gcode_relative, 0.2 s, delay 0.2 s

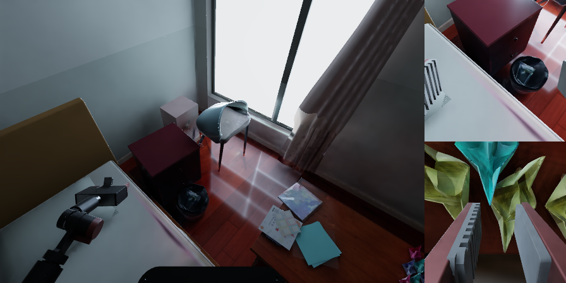R 40 -634 64, -10 -14 -99, -54 -82 17, 19. L 551 390 217, 75 -1 -66, 1 -100 2, 70. Base. Camera 106 0 951, 69 0 -72, 0 -100 0

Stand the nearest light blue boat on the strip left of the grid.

T1 G91 G1 X0.4 Y0.3 Z-3.2 A0.0 B0.0 C0.0 S18.5
